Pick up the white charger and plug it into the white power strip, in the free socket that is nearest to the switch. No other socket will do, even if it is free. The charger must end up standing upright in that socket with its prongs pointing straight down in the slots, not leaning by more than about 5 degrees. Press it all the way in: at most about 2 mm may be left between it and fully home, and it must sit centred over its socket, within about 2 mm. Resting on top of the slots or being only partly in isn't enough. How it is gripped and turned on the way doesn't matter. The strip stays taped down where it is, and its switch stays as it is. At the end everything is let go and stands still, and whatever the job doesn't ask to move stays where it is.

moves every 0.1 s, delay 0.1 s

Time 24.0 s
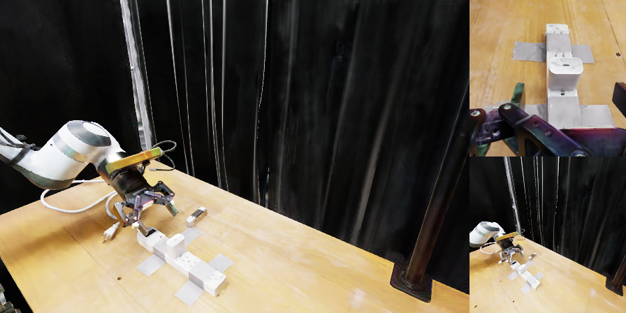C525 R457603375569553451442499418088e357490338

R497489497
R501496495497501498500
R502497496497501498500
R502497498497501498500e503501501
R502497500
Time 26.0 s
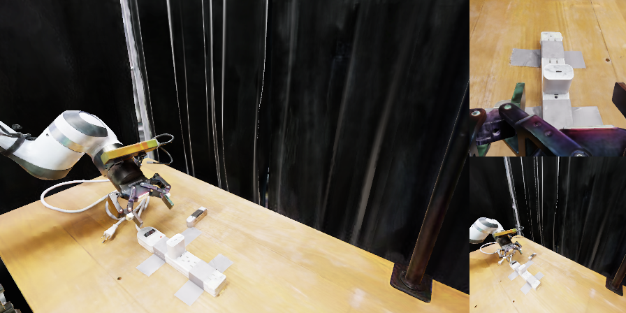C525 R456600374568551448441497419088e358486337

hold
hold
hold
hold
hold
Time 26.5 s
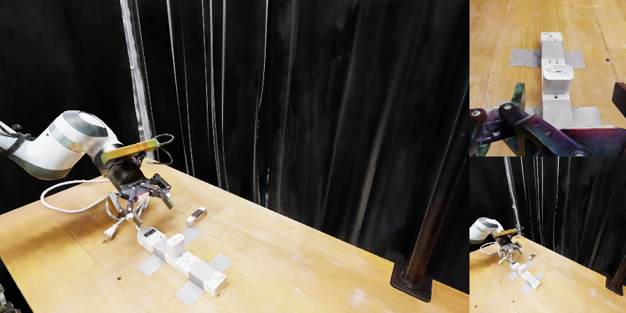C525 R456600374568551448441497419088e358486337

done
